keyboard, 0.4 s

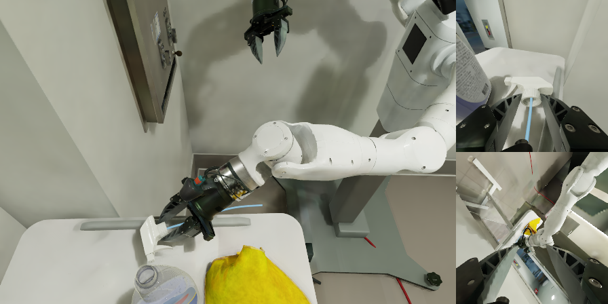R 99 421 668, 2 44 -90, 67 -67 -32, 49. L -133 595 274, -80 49 -33, -38 1 93, 32. Camera 651, 0 77 64, 100 0 0

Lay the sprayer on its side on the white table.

L> a9 f33 s13 q2 l1 x32
